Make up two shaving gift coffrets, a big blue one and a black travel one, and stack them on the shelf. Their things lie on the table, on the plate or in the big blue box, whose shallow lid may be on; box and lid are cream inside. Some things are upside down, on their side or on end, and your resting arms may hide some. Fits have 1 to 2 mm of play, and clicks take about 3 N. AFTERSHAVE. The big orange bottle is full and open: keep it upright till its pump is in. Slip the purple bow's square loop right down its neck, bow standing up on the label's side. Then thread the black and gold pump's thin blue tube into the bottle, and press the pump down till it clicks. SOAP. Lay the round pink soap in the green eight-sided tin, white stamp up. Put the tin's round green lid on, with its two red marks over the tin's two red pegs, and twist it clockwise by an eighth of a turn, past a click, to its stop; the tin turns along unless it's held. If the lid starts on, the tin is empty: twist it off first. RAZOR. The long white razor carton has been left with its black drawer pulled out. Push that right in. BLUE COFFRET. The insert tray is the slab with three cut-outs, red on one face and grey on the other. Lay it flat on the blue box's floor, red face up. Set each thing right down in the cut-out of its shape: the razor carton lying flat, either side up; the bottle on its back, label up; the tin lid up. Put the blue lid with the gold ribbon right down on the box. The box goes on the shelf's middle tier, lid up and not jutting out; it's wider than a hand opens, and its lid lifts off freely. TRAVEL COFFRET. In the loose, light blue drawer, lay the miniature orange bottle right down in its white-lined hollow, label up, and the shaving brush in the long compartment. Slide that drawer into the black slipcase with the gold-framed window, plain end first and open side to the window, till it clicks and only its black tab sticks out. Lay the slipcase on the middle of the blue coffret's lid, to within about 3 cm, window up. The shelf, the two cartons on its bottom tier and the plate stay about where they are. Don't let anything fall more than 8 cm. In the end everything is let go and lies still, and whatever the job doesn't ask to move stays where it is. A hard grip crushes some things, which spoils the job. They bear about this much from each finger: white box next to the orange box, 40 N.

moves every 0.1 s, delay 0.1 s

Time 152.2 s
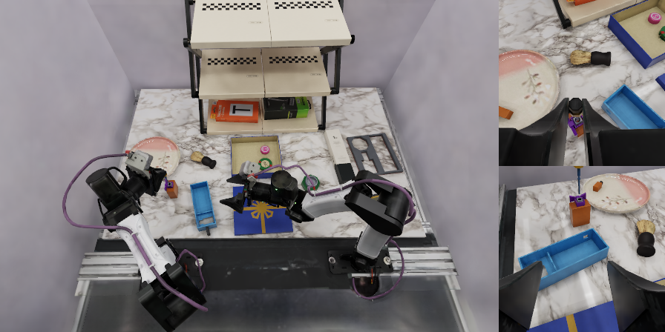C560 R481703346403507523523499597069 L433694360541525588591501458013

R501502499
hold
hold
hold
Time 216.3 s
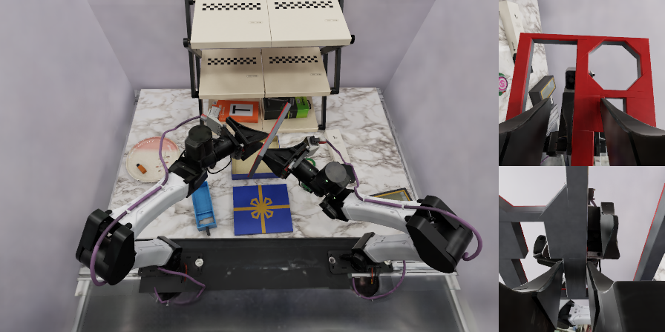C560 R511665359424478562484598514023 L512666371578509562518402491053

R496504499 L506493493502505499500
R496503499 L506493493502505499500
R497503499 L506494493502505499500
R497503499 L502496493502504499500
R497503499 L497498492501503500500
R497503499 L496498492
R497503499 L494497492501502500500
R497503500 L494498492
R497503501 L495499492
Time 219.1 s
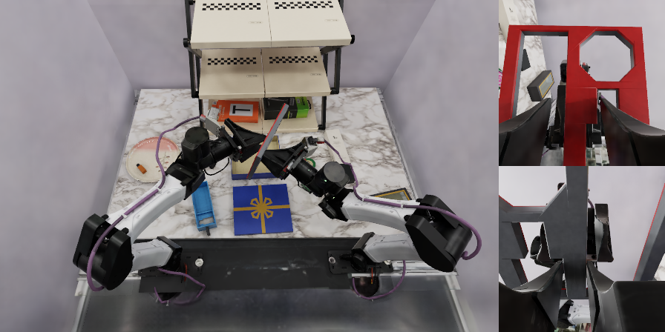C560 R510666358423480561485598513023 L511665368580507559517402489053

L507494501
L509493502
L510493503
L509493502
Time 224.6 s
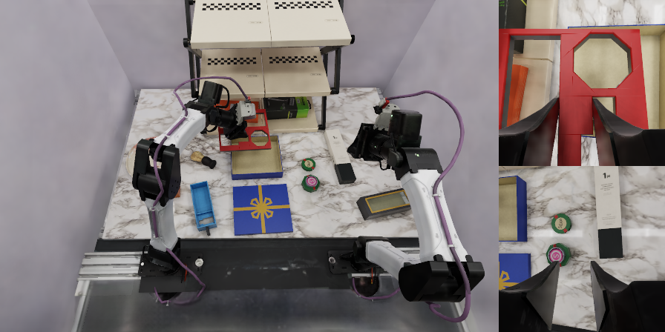C560 R585681372485566574599515506032 L500704406580557520511518402035

R523514499494502485500 L511530481496502504490
R514511497495502491500 L509528479494501503490
R509509497495502495500 L506521482495500502490
R507508496496502497500 L502516486495500502490
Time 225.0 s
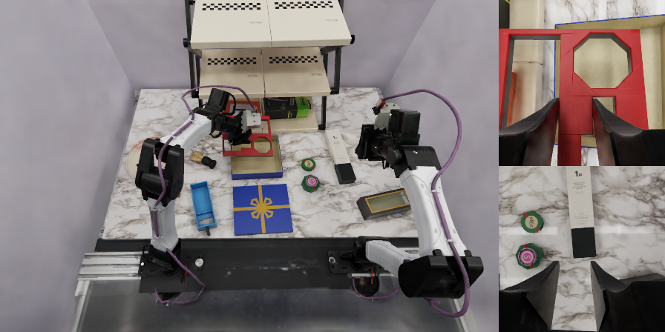C560 R591683373495568573600501505032 L504710403578560518507520402035

R505508496496501498500 L500513486495499502490
R504508496496501498500 L500509488495499501490
R504508496496501499500 L499509488495499501490
R504508496496501499500 L499508488494499501490
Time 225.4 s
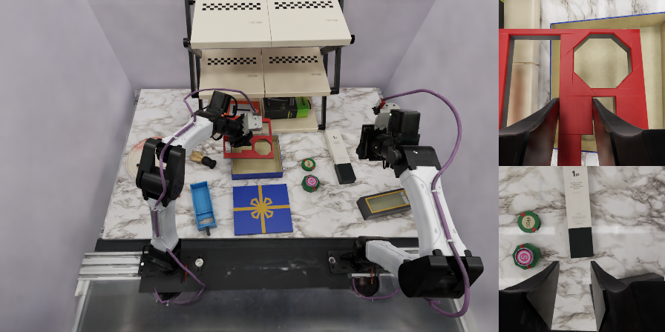C560 R591683373497569573600499505032 L504712403578560518506520402035

R503508496496501499500 L499507488494499501490
R502506497497501500500 L499507488494499501490
R500504498 L499507488494499501490
R500503498 L499507488494499501490
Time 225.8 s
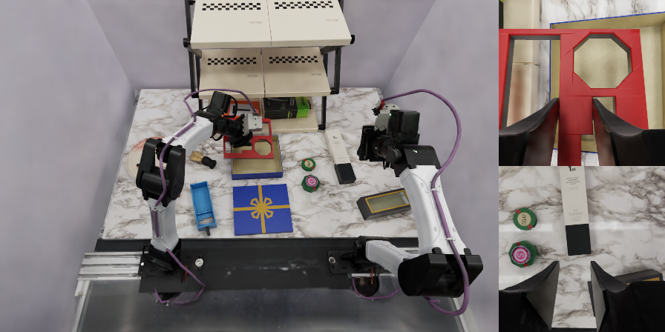C560 R592684372498570571600499504032 L504712402578560517506520402035

R499502499 L499504490495499501490
L499501494497499500490
L498498497
L499498498
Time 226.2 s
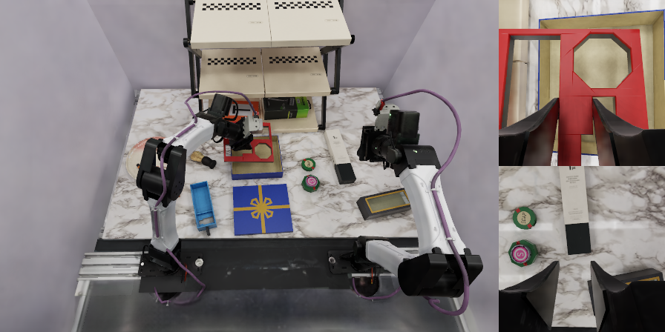C560 R592684372498571571600499504032 L504714400578561515507516402035

L499498500
hold
hold
hold
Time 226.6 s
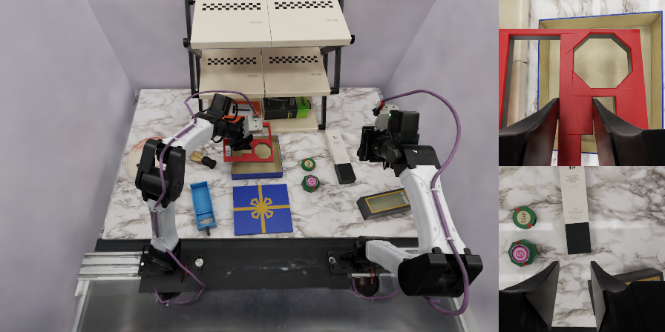C560 R592685372498571570600499504032 L504714400578561515507516402035

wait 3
L502502498
L504504496
L505506495501501499490
L506503497
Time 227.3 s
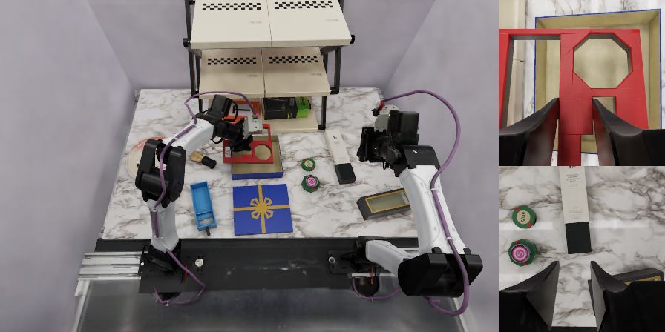C560 R592685372498571570600499504032 L504715398577562515507514401035

L507499500503501498490
L508496502504500498490
L508495502504500498490
L508497500503500498490
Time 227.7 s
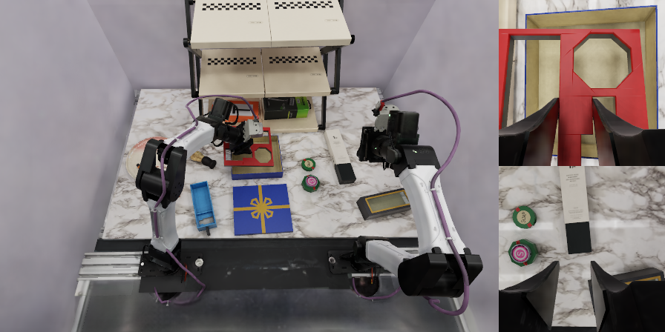C560 R592685372498571570600499504032 L505717397577562514507513401035

L509497501503500499490
L508498501503500499490
L508499501503500499490
L507500501503500499490
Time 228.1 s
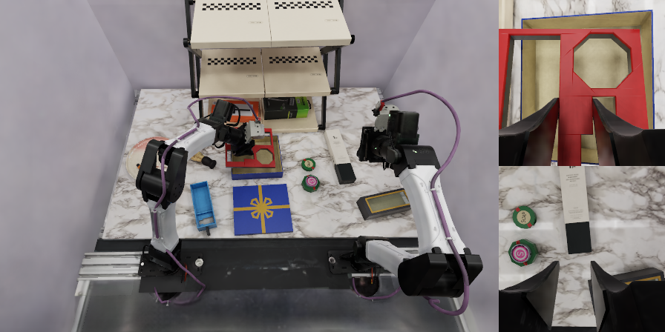C560 R592685372498571570600499504032 L506718396578561513506513401035

L507500501503499499490
L507499502504499499490
L508499502504499499490
L509499502504499499490
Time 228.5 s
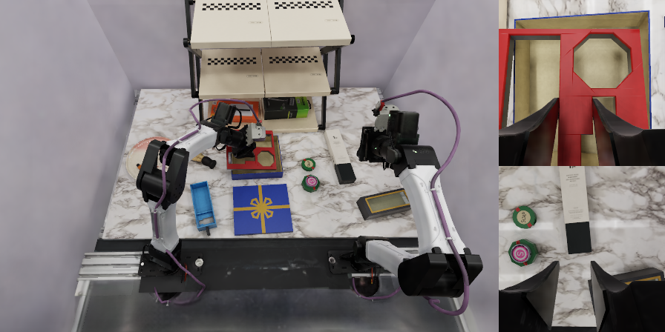C560 R592685372498571570600499504032 L507719394578562513506513401035

L508497503504499499490
L508498502504500499490
L508499502504500499490
L507498502503500499490
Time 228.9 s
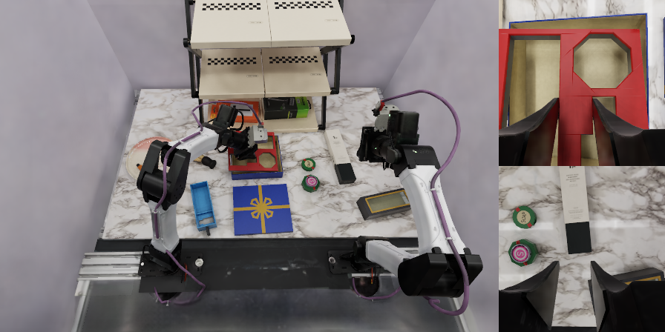C560 R592685372498571570600499504032 L509720394578561513506513401035

L507499502503499499490
L508499501503499499490
L507499502503499499490
L507500501503499499490
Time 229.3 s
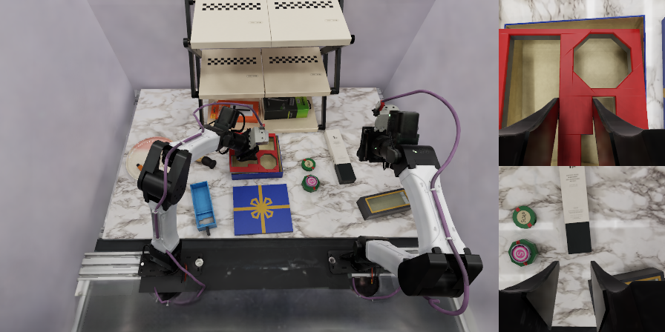C560 R592685372498571570600499504032 L510721393578561513506513401035

L508499502504499499490
L508501500504499499490
L510501499503500499490
L508499500
